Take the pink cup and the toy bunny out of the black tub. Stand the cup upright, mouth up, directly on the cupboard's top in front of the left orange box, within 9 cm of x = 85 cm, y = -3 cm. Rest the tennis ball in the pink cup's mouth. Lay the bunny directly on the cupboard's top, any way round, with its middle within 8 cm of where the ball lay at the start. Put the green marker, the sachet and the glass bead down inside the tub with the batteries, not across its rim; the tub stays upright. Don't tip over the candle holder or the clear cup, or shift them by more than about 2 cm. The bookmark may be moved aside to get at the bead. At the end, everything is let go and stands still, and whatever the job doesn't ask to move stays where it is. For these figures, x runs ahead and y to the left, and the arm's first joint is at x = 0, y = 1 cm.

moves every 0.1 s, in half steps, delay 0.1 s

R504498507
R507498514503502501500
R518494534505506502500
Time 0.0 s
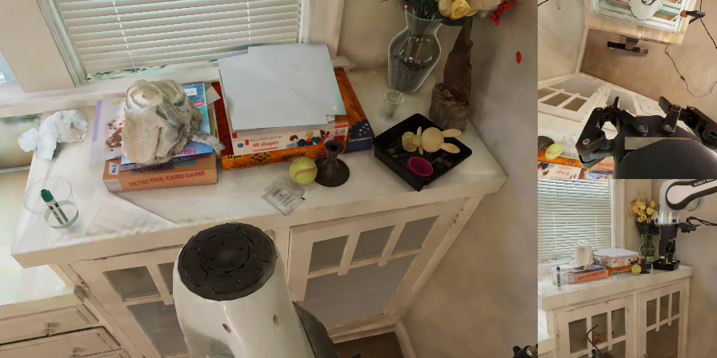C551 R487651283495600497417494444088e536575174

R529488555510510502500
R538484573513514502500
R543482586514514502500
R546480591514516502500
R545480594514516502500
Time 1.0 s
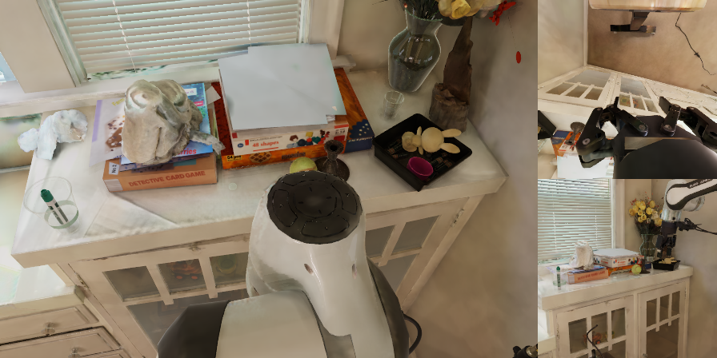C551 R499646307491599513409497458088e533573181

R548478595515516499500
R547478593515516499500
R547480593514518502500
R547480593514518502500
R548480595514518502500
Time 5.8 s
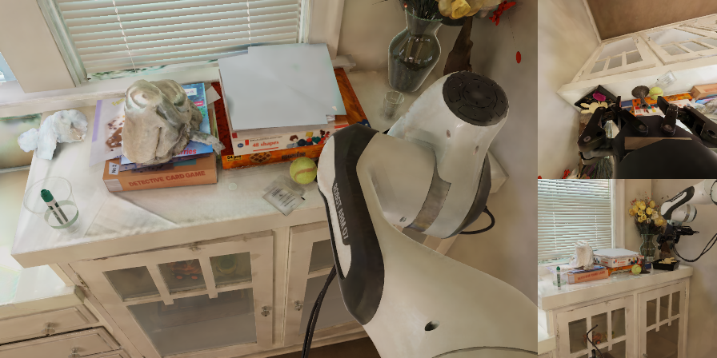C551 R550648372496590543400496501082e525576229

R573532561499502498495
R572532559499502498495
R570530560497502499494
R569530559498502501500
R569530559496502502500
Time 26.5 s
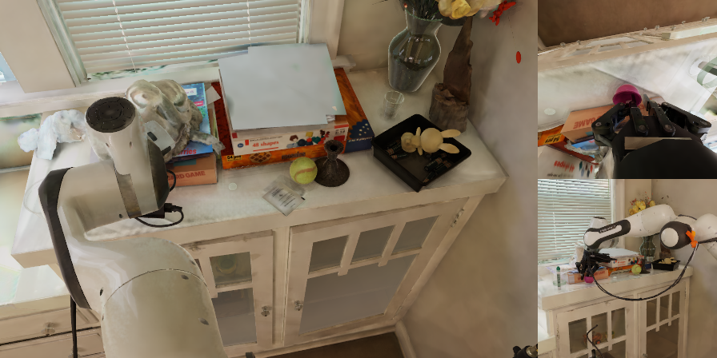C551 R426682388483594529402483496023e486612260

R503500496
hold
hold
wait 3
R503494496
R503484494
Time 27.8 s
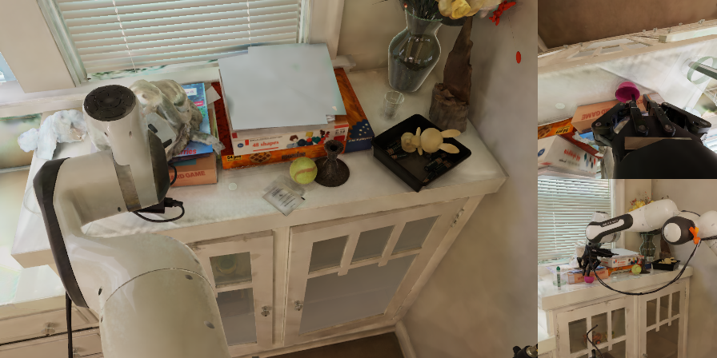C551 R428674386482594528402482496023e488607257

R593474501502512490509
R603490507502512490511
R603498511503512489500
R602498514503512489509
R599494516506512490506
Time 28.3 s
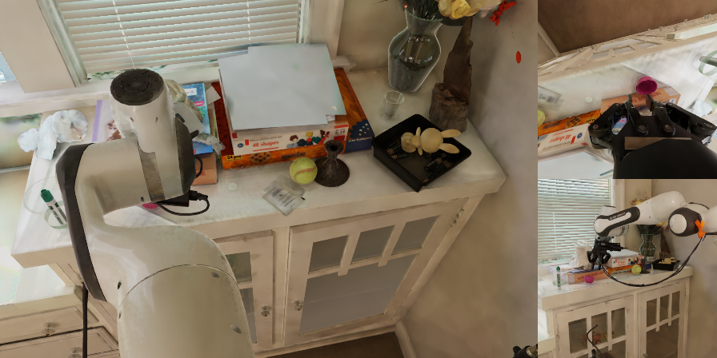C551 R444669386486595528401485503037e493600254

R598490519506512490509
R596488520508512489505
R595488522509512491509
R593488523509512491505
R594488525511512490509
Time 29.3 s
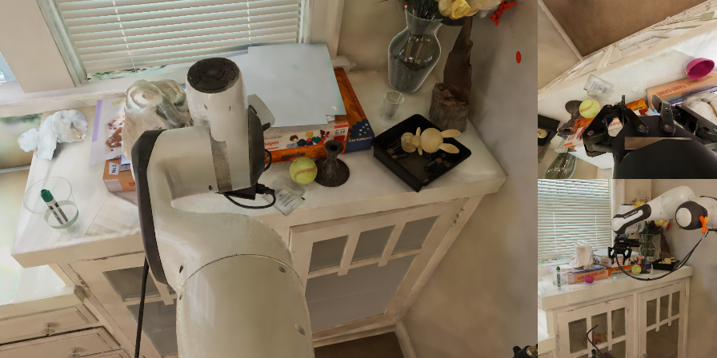C551 R480667389498595530402493518064e502594252

R593484530511512490509
R593484530511512490505
R593484530511512490511
R591486531511512490506
R566488526511508490505
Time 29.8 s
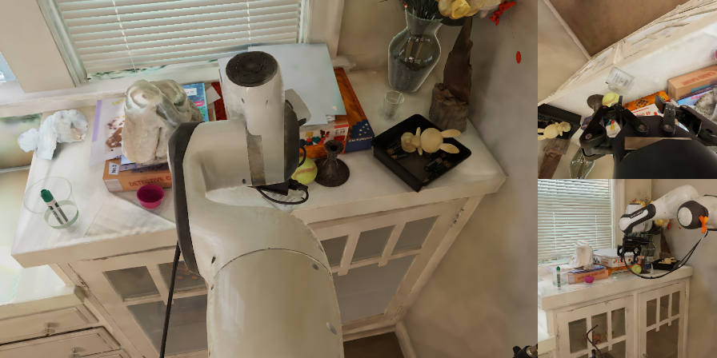C551 R498665392504595531404496526077e505593252

R559488526511506490504
R550488526511506490505
R550488526509506491500
R543488525510504493500
R538488525510504493500
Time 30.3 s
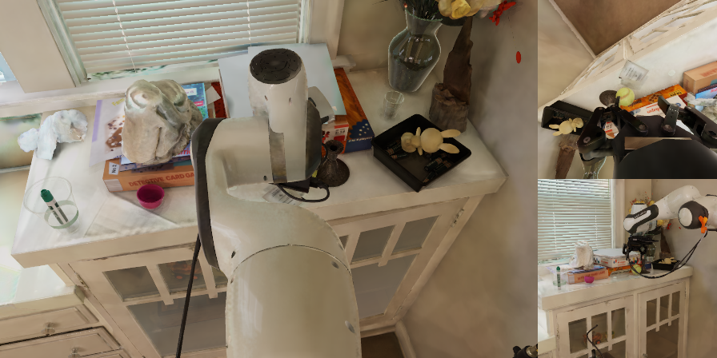C551 R508664393508595531405498530084e507593253

R534488525510504493500
R529488525510502493500
R526488525509502491500
R525488525509502491500
R525488525509502491500
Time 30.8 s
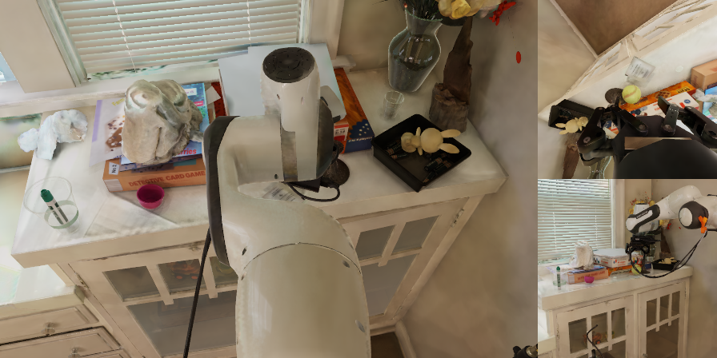C551 R513664393509595531405498533084e509593253

R525490525510502493500
R520490526510502493500
R516490526510502493500
R510490524508500494500
R509490525508500494500
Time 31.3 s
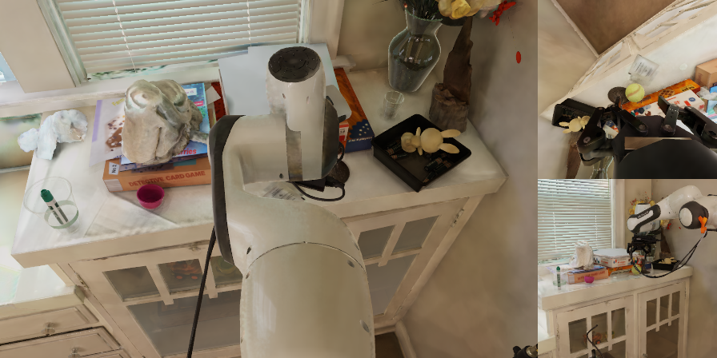C551 R515664394510594532406498534084e509593253

R509492525508500494500
R509492525508500494500
R507492521508500494500
R505496518506500495500
R502500512
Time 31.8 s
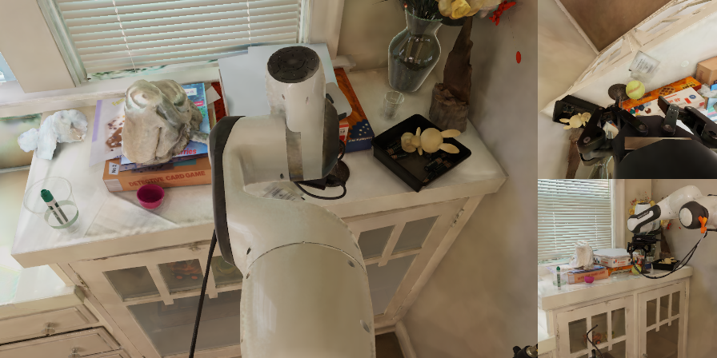C551 R516662395511593534406499533084e509593253

R500504509
R498504505
R498502505
hold
hold
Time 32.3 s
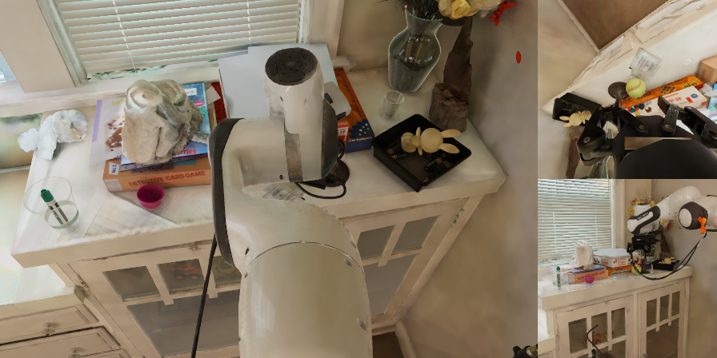C551 R517663397512593535405500533084e509594253

hold
hold
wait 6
R502510499
R503518501502502499500
R503538505505502497500
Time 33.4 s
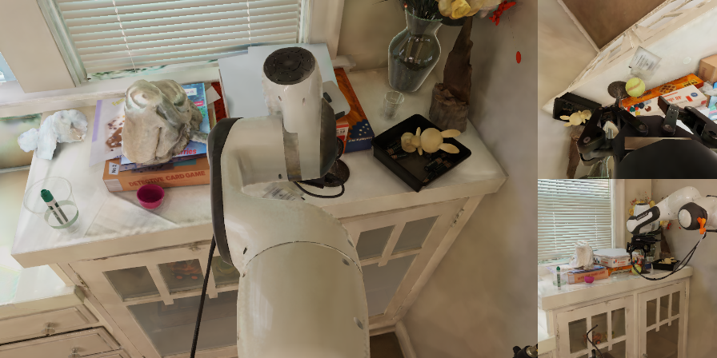C551 R516663397513593536406500533084e508594254

R504554512510500497500
R506566515510500497500
R508570516508500498500
R508562516
R509554518
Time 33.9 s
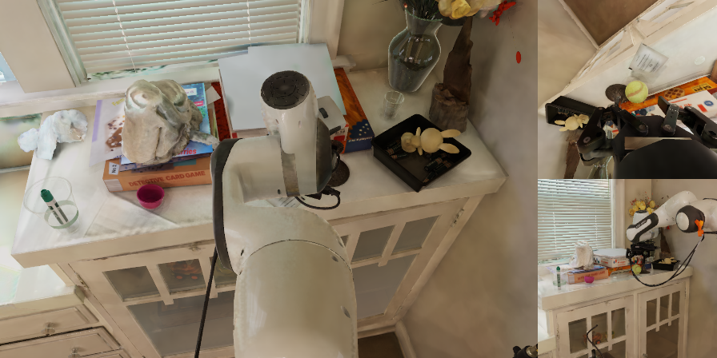C551 R517672400515591539406501534084e507597256

R507544517
R508536516
R507528517
R504522516
R499516516503500505500
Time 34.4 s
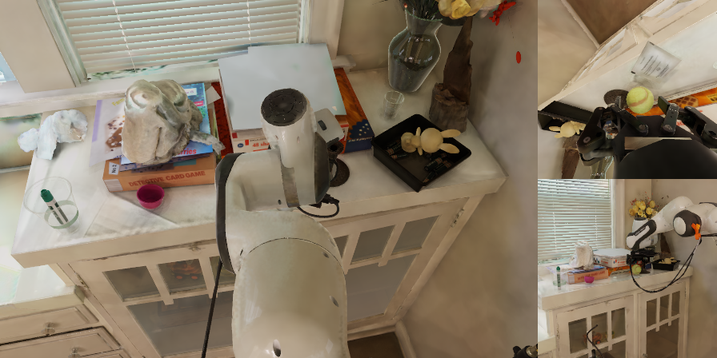C551 R519681402517590539406503534084e507600259

R497510515503498505500
R496506514504498507500
R495502512504498507500
R494502510502498508500
R493502508502498508500
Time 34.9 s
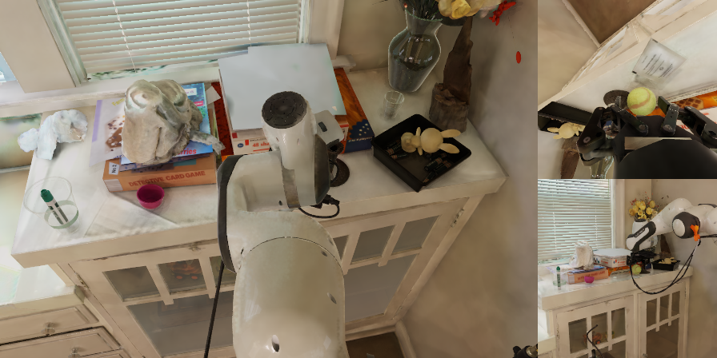C551 R520682403518590539406503534084e507602260

R493502508501498506460
R497502506502498504460
R497502504501498502460
R498500501501498502460
R498500501500498500460
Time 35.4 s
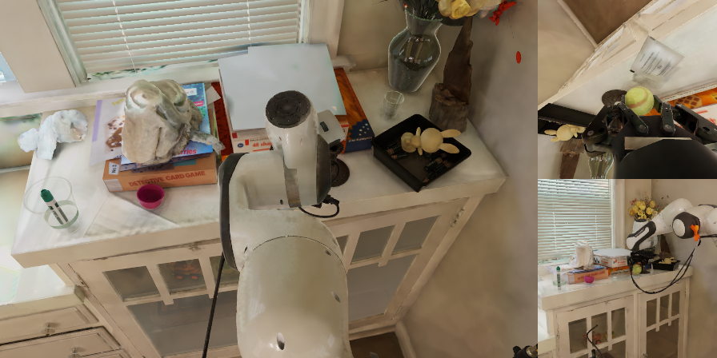C551 R519682404515590540406501535063e507602261

R498500501500498500460
R497500499500498500460
hold
hold
hold
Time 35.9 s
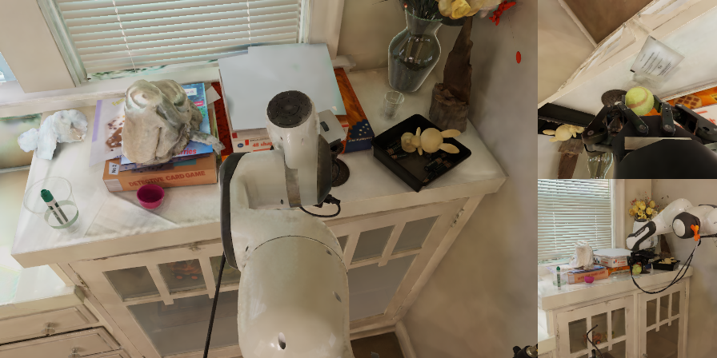C551 R519682404515590540406500534063e507602260

hold
R497494495
R495486491
R492466477
R488444464
R483424450
R483412434
R493420427495502498490
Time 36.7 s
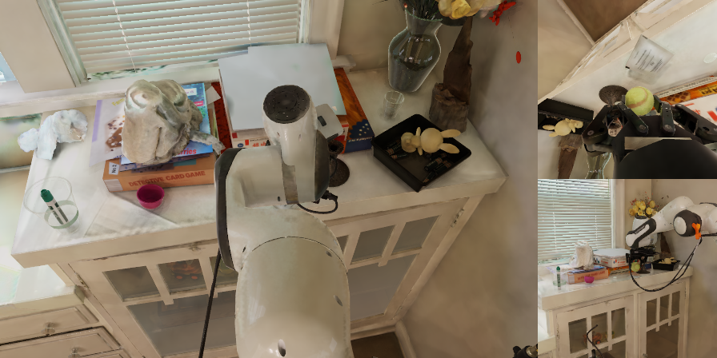C551 R516676404513589543405498532063e507600258

R500432423492504497490
R508454430492506497490
R512470437492508497490
R515486447492508497490
R514496454491508496490
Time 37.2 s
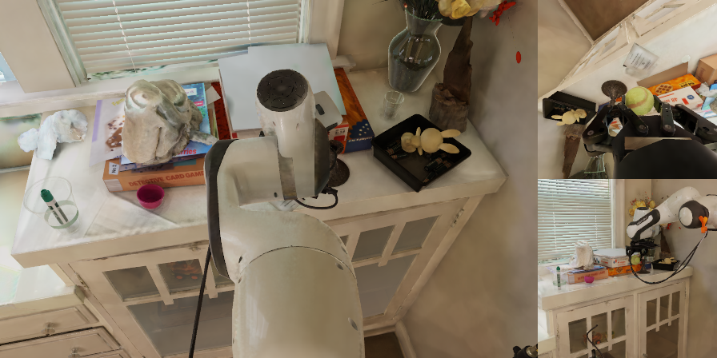C551 R513665399512589544405498530063e508593252

R515498460491508496490
R514498463492508497490
R515496465494508497490
R515494465494508497490
R511494469494506497490
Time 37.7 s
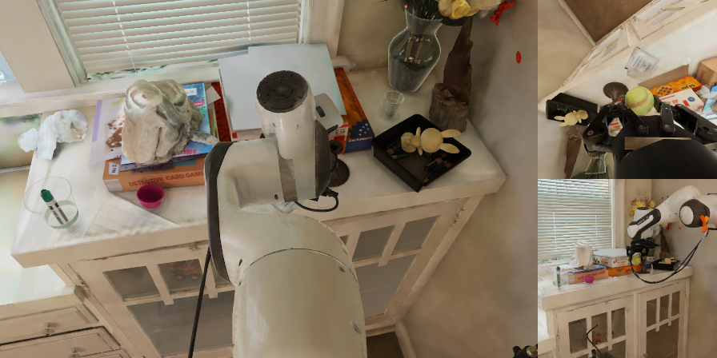C551 R514666397513590542405499531063e508592251

R506494477496504500490
R502496487
R502498495
hold
R500502504
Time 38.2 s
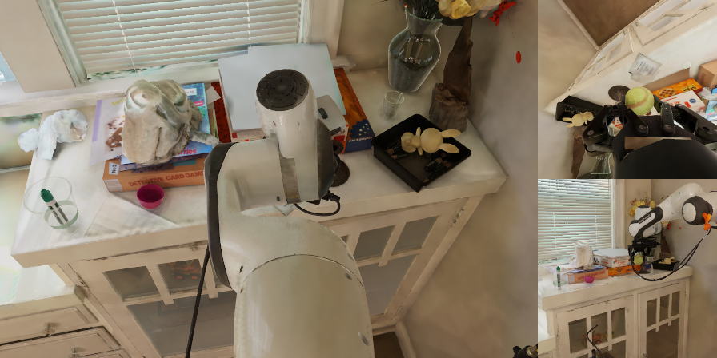C551 R515664393514591540406500534063e508589248

R498502505
R498502505
R498502505
R499502507
R499502507
R501502506
R501502506
R492502506
R484502504502496499490
R461502503499492498490
R440502502499488498490
R423502500499484498490
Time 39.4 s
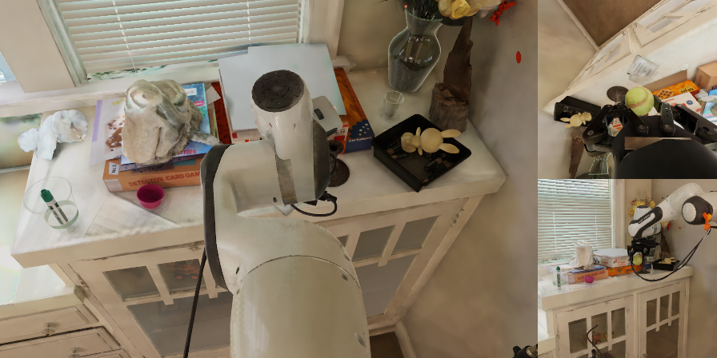C551 R512665392514591540405500532063e507589248

R413500498499482498490
R410500497497480499490
R411498499497480499490
R413498498497478499490
R416498499497478499490
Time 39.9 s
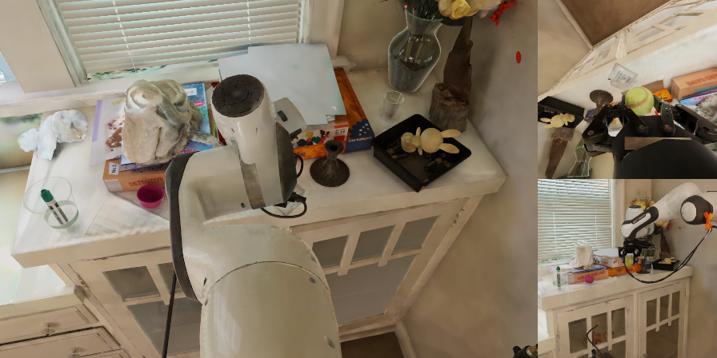C551 R495665391509591540403500523063e504589247

R416498499496476497490
R414500500496476497490
R412500501496476497490
R412500504496476497490
R412500504496476497490
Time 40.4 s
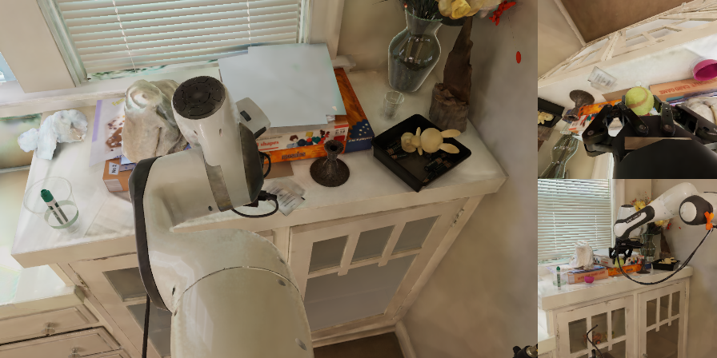C551 R478665389504592540401500511063e501590247

R412500504497478499490
R412500504497478499490
R410502504497476499490
R410502504497476499490
R408502505497476499490
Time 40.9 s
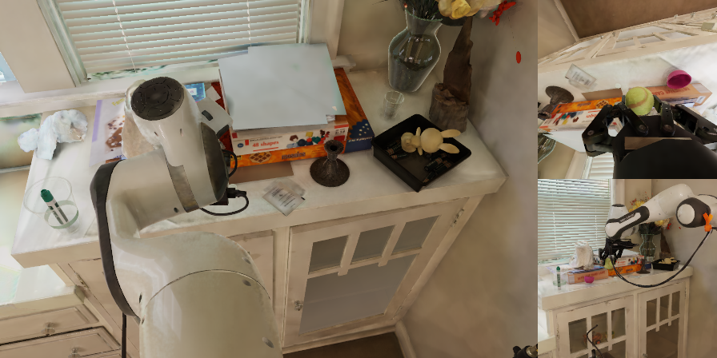C551 R461665388500592539400500498063e497593248

R407502504497476499490
R407500504497476499490
R410502504497478499490
R413502507498478501490
R425512508496480502490
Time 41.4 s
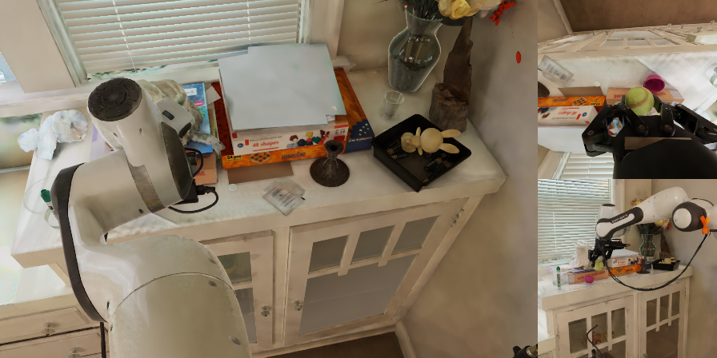C551 R445666386496592538401501486063e493597250

R437522508496482502490
R455520510496486502490
R471528509498490501490
R480530508499492503490
R484526508499494503490
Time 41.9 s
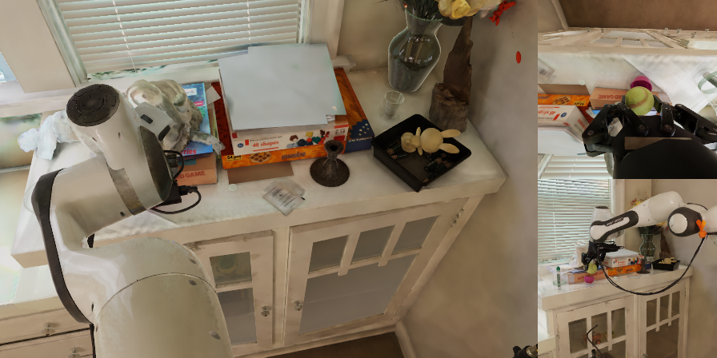C551 R436669386494593537402502480063e490601253

R485524510500494504490
R485520510500494504490
R485518510503494505490
R486514512503494505490
R486516512503494505490
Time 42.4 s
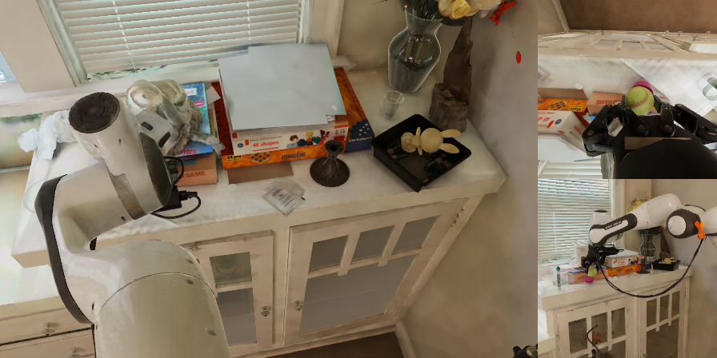C551 R436674386495593535402502480063e489602254

R488518511503494505490
R488514511503494505490
R487512509503494505490
R489510508503494505490
R489506508503494505490
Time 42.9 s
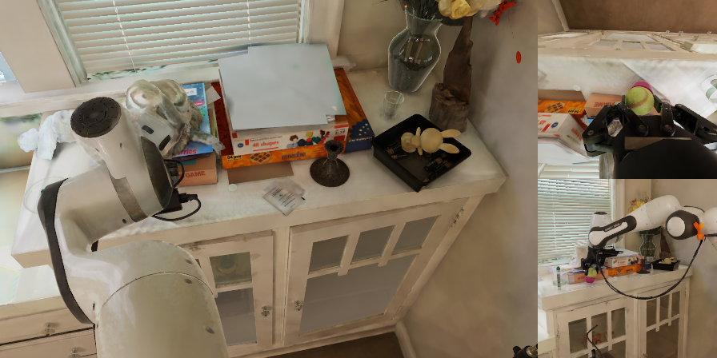C551 R436676386495593535402503480063e489603254

R489504508503494505490
R489504508504494507490
R489504508504494507490
R489504508503494505514
R491504505500496504511
R496502505500498504511
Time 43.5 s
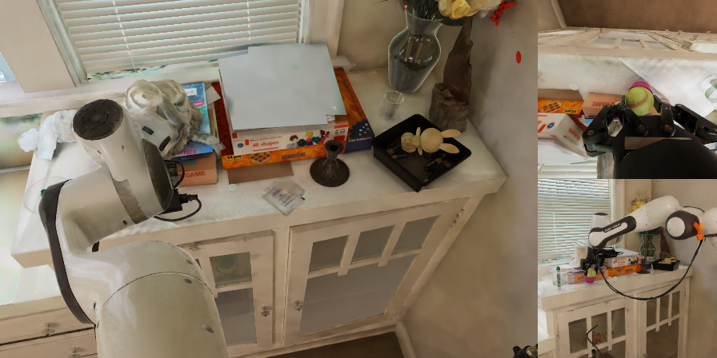C551 R435677386493593536402501478065e489604254

R497500504501498502505
hold
hold
hold
hold
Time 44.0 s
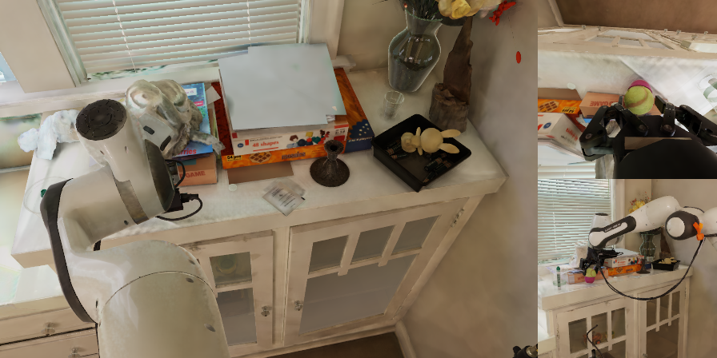C551 R434677387492593536403500477074e489604255

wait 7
R503492496500500500510
R503484494500500500510
R505458484500500500508
R508434473
R524416465
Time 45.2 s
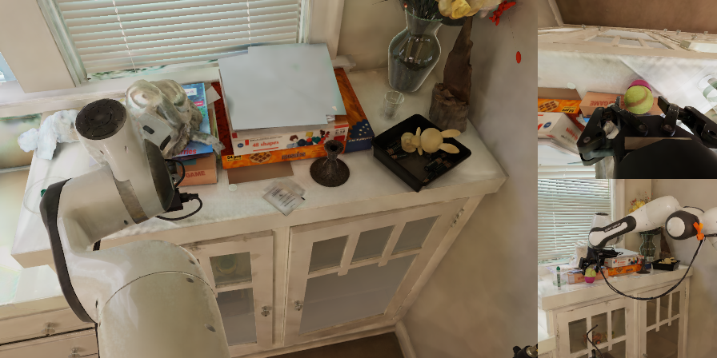C551 R434675387491593537403500477084e489603254

R542410455500502500500
R571442458502502499488
R593476467503504496488
R608506477505504497483
R610522485508504498492
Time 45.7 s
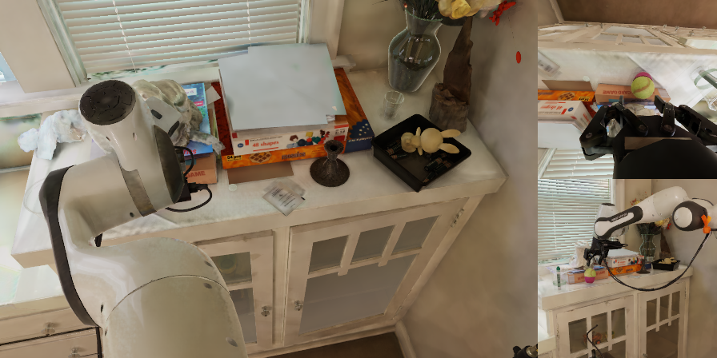C551 R441664386490591540402499478072e494595249

R607528489509502500485
R604526488509502500492
R602520487509502500486
R596516486510502502492
R569508482507500501494
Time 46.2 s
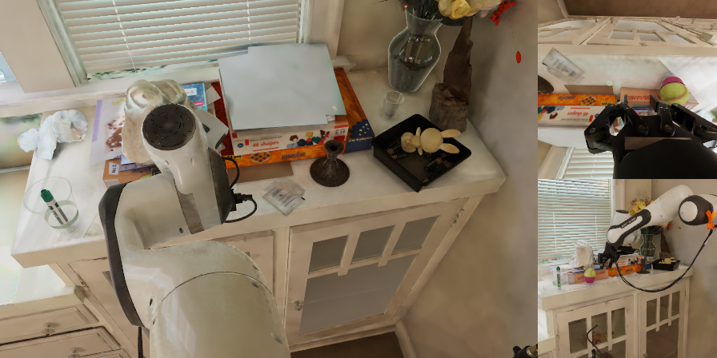C551 R460670389491588547402500481051e500591247

R560506480505500502493
R551504480504500503492
R548502484505500504493
R542500485
R537498485504502503495
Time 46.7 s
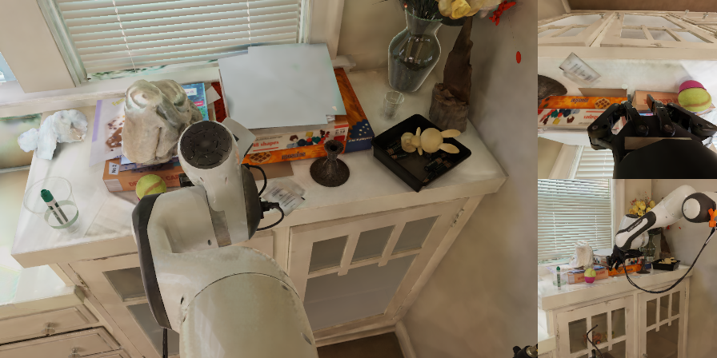C551 R471673389491586551402501481040e503589246

R530498484504500503495
R525496483
R523496483
R521496484
R517494484
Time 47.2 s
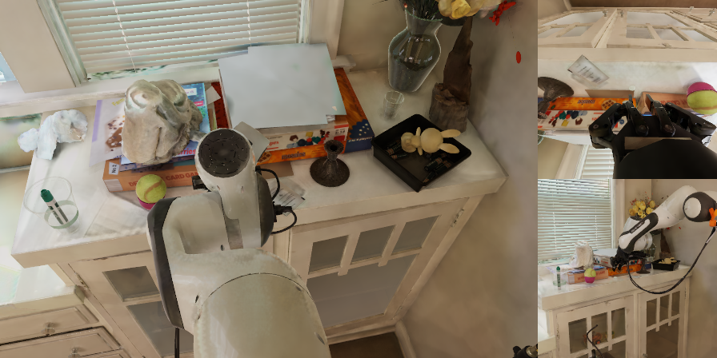C551 R476674390491585553402501482035e505588246

R515494485502500504500
R515494485
R511494483
R507494483
R504492482
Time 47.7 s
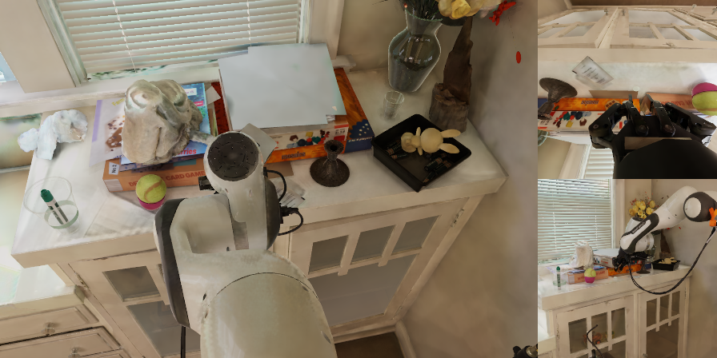C551 R479675390491584554402501482035e506588246

R501490484
R501490484
R501490484
R502490486
R502494487
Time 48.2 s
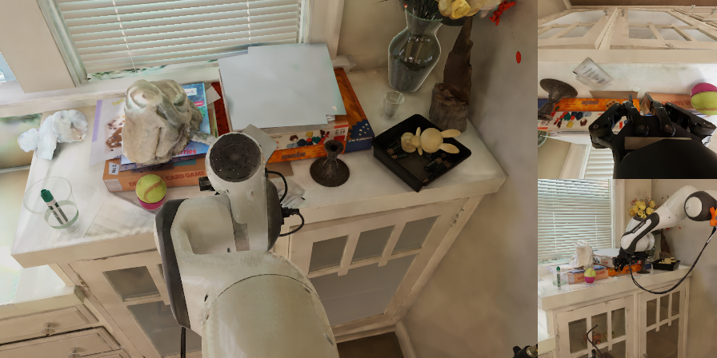C551 R479675389491584553402500482035e506587245

R501498493
hold
hold
hold
R500500504
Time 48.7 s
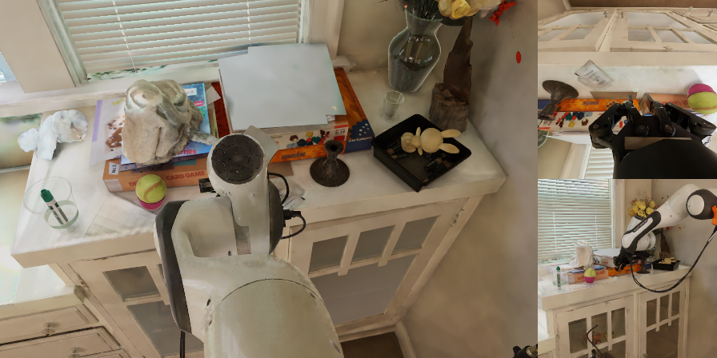C551 R479674388490584553402500482035e507587244

R500500504
R500500504
R500500504
R500500504
R500500504
R500500504
R498500510495502498500
R498500513490502498500
R496502522477502494500
R494506532465502494500
R492522545469502493500
R490538555479502495500
R491556552486500496500
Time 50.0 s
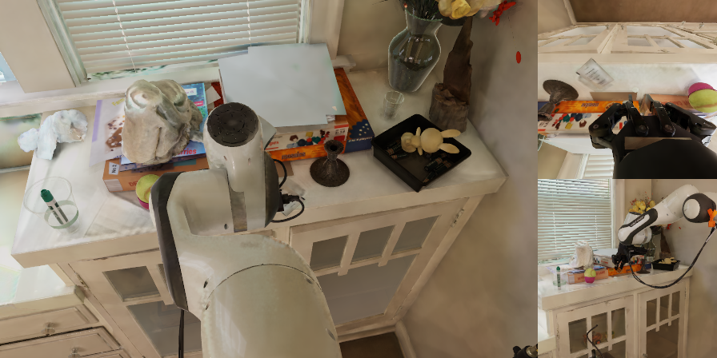C551 R479673390492590542402499482035e506590248

R492566545491500496500
R492560536494500497500
R493550529
R494536523
R495528521
